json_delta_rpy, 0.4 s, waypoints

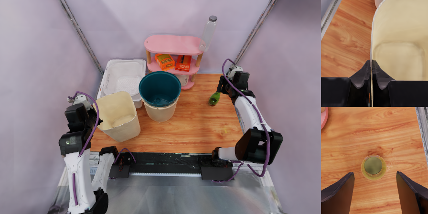R 409 -371 221, 82 -13 -56, -16 -99 0, 59. L 174 363 272, 76 32 -56, 41 -91 4, 2. Camera -112 11 859, 51 2 -86, 2 -100 -2

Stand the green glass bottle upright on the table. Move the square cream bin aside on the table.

{"right": {"position": {"x": -0.2, "y": 0.0, "z": -0.2}}, "left": {"position": {"x": 0.7, "y": -61.9, "z": 41.5}, "rotation": {"roll": -1.4, "pitch": -0.3, "yaw": -22.5}, "grip": 0.00}}
